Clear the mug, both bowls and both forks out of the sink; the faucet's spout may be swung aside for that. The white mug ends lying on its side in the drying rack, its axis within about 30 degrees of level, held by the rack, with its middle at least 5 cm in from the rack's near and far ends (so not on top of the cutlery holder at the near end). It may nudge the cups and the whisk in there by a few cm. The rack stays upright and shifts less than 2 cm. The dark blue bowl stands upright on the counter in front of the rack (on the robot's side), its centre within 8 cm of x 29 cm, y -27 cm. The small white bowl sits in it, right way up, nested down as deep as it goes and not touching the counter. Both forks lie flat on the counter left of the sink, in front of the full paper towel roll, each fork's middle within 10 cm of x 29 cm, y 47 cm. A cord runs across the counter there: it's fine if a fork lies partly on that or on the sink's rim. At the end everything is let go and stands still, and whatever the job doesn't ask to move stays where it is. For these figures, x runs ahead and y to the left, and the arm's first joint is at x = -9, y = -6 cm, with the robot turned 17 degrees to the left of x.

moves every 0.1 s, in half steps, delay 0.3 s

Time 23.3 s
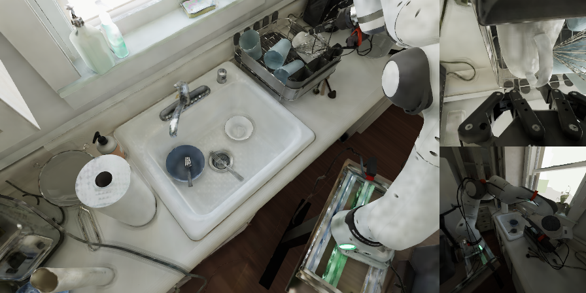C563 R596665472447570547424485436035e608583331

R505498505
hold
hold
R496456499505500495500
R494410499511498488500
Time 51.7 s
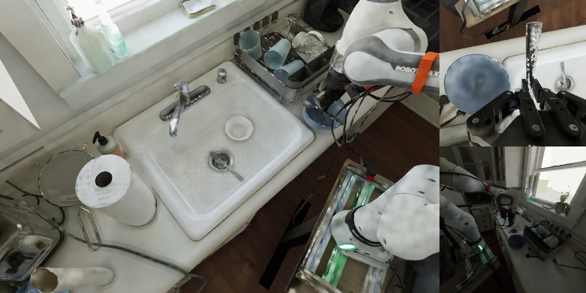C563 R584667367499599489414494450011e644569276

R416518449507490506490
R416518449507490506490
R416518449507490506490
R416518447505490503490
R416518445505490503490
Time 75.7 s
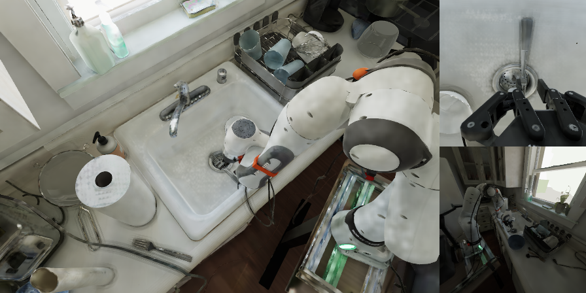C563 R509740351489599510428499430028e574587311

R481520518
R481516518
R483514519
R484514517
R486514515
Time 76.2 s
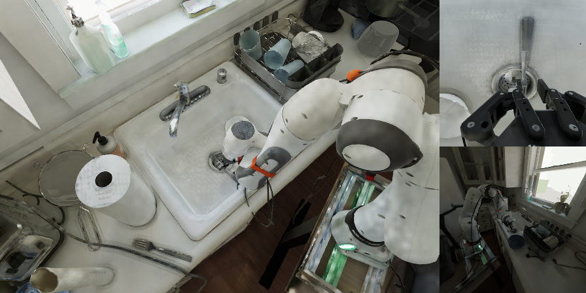C563 R508742352489599510428499430028e572589311

R489512510
R493508504
hold
hold
R502494499
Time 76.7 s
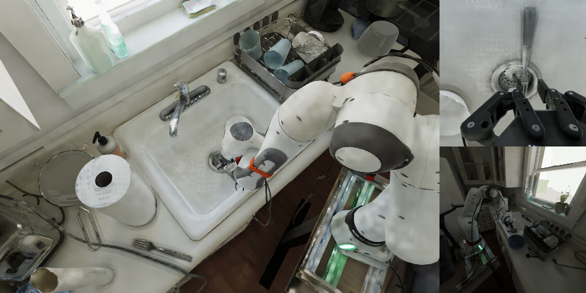C563 R506745354488598513428500430028e570590312

R504494499
R504494499
R502494499
R503494497
R503494497
R503494497
R503496497
R505496497
R505498495
R505500495
R505500495
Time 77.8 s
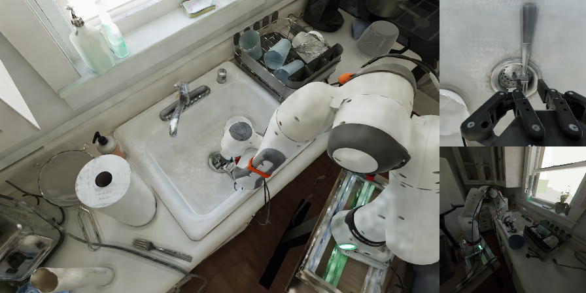C563 R506744354487598513428500431028e570591312

R503500497
hold
hold
hold
R500524500499500498500
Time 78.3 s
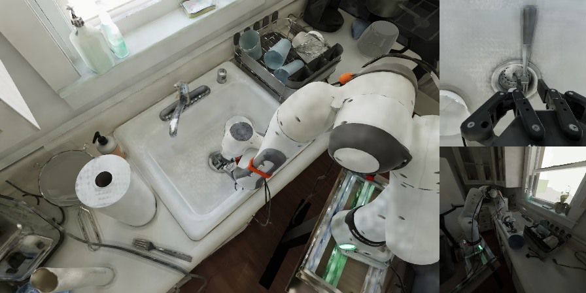C563 R506744354487598513428500431028e570591312

R500544500
R498558500
R496554501
R488554505
R482550508
R479548509500500502500
R479544509
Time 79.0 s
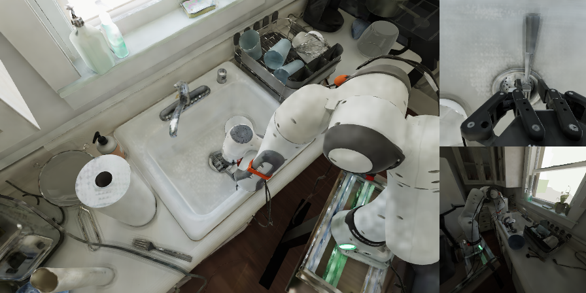C563 R509749353490599512428501431028e568593312

R479542511
R479540511
R481540512
R481540512
R483534510
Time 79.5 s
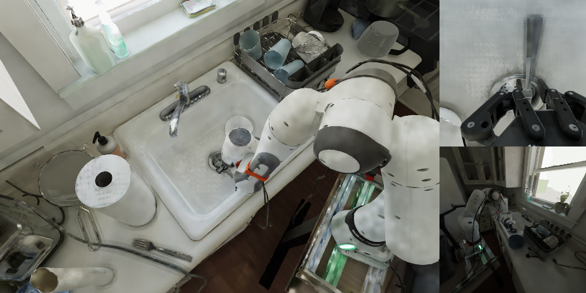C563 R509754352491599511427501431028e565596314

R483528510
R483522510
R483518510
R483518510
R486516509
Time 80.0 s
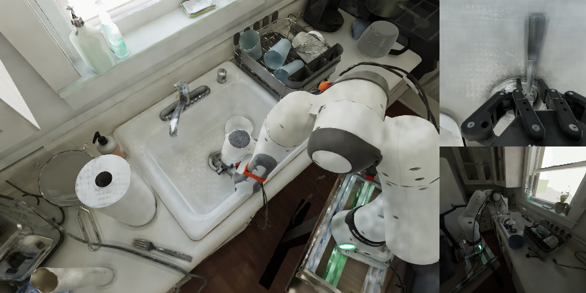C563 R508757352491599511427501431028e564599315

R490514508
R495510505
R500508502
R503508497
R503508497
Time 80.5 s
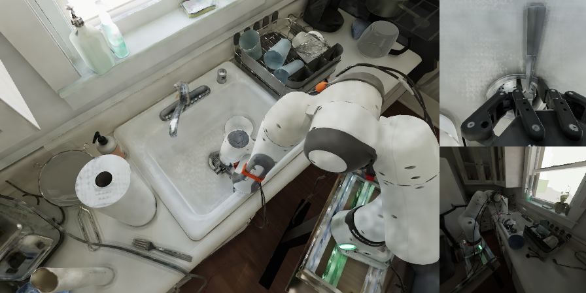C563 R506758354489599512427500431028e563601316

R503508497
R503508497
R503508497
R503508497
R503508497
R503508497
R503508497
R503508497499498498473
R503508497499498498473
R505508497499500498476
R512508503499500496486
R515508506501500496491
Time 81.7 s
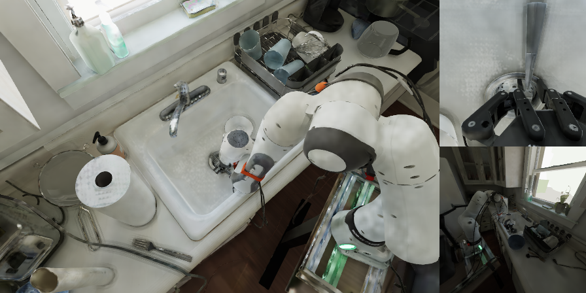C563 R505758353488599511428499431015e563601316

R515508506501500496491
R513508505501500496491
R515508506
R515508506
R513508505
R513508505
R515508506
R515508506
R515508506
R515508506
R515508506
R513508505
R515508506
R515508506
R513508505
R515508506
R515508506
R513508505
R515508506
R511462507
R506416508
R501370502500494498491
R495330495500486498491
R503352488500486498491
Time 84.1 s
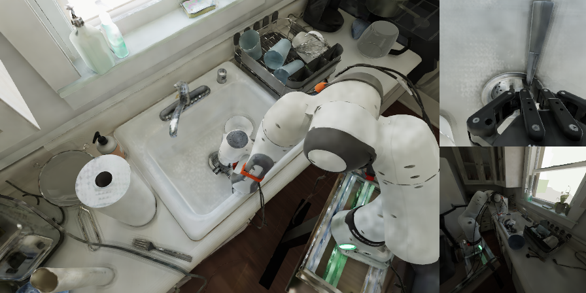C563 R504757353488599511428499431010e564599315

R509346471500482500491
R511346462500480500491
R511336455500476500491
R509322455502474500491
R515360462502480499491
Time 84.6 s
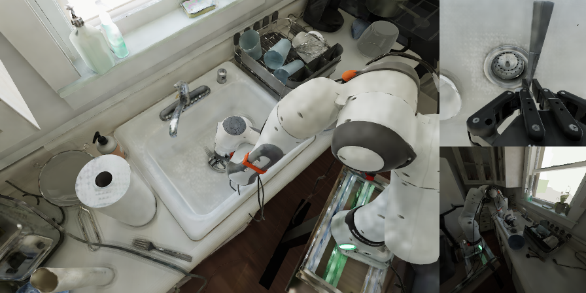C563 R499736354485598511434499425010e574587310

R517362455502480499491
R515364444500478500491
R506360423500472500491
R501352408501470502491
R503370400503470503491
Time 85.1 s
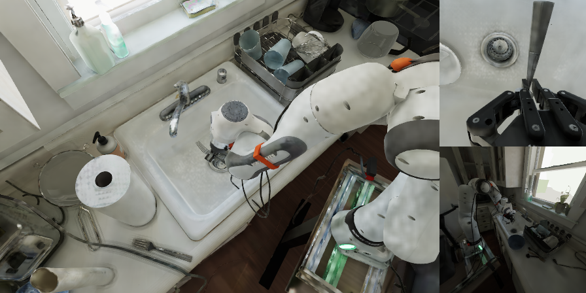C563 R495712349482598510445499416010e587576303

R507392395504472501491
R511422394502476500491
R513442396502478500491
R513458396502480500491
R512468398502480500491
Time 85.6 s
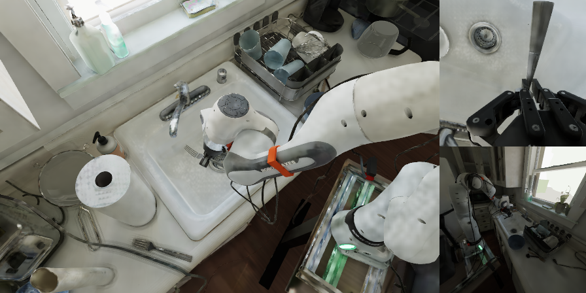C563 R489692334478597508462498408010e597570294

R511474396502482499491
R508476397502484500491
R506478399502486500491
R503480402502488500491
R499482403504488501491
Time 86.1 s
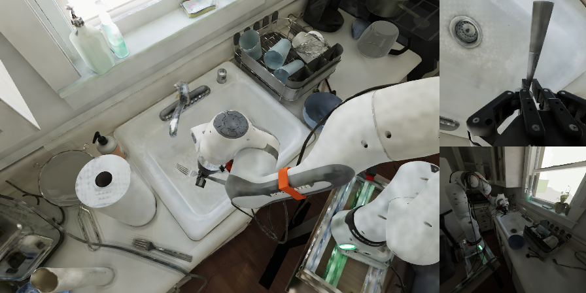C563 R485689317476597505473498404010e600569289

R492484405503488503491
R485488410503490503491
R475492414505492503491
R463500421506496501491
R453506423
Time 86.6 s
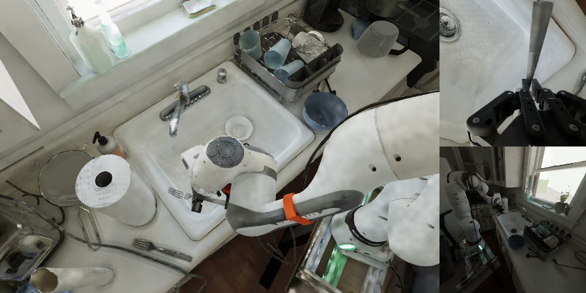C563 R481689297474597502485498401010e598569286

R443516429
R436522433
R434534441
R435544445
R443552455
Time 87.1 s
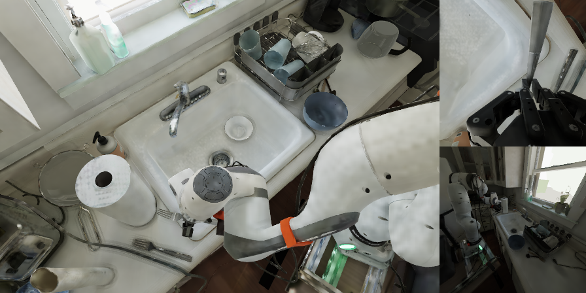C563 R474691283474597502489499401010e592572286

R452552468
R462546479
R473526492503504503491
R480518497505504503491
R485510501505504503491
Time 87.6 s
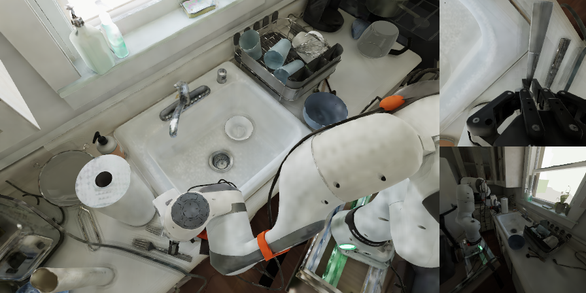C563 R465702274475597501488498401010e580577288

R488508499505504503491
R490506500505504503491
R492506500505504503491
R496510499506504501491
R498514500506502501491
